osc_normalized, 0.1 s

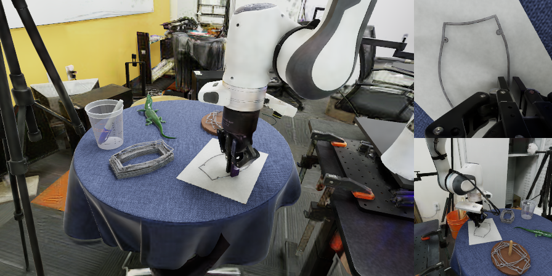R 426 91 18, 0 0 -100, -66 75 0, 14. Camera 413 556 378, 15 -84 -52, -98 -21 6

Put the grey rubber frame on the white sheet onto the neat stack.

[0.002, 0.002, 0.012, 0.000, 0.000, 0.000, 0.48]
